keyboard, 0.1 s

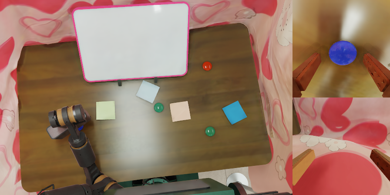R 392 621 232, -10 35 93, -8 -93 35, 72. L -274 1110 81, 0 100 0, 83 0 56, 54. Camera 1132, 0 98 17, 100 0 0

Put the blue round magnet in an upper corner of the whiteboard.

L> f1 x2
